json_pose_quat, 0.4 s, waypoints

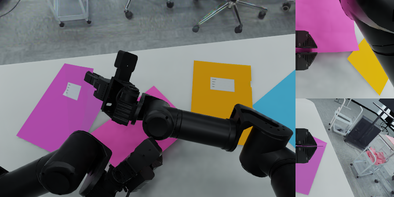R 548 166 112, 68 52 -52, 7 -75 -66, 1. L 270 -24 72, 37 -43 -82, -84 -54 -9, 9. Camera 165 12 770, 39 -4 -92, -11 -99 0
{"right": {"position": [0.548, 0.166, 0.112], "rotation": [0.341, -0.866, 0.099, -0.352], "gripper": 0.001}, "left": {"position": [0.270, -0.024, 0.072], "rotation": [0.105, 0.832, -0.468, 0.278], "gripper": 0.009}}

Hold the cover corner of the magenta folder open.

{"right": {"position": [0.549, 0.165, 0.113], "rotation": [0.340, -0.863, 0.117, -0.356], "gripper": 0.000}, "left": {"position": [0.270, -0.024, 0.071], "gripper": 0.000}}
